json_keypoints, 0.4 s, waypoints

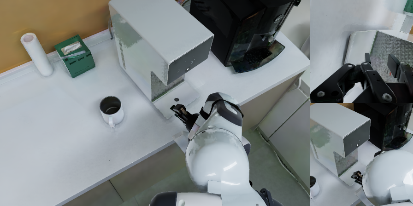R 523 -265 88, 82 12 -55, 50 29 81, 31. Camera 155 26 1019, 41 -23 -88, -48 -88 0
{"arm": {"points": [423.9, -279.5, 154.8, 510.0, -272.6, 67.7, 535.6, -257.9, 109.0]}}

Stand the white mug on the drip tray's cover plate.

{"arm": {"points": [457.3, -203.0, 202.3, 537.8, -206.4, 109.0, 558.0, -165.0, 142.2]}}
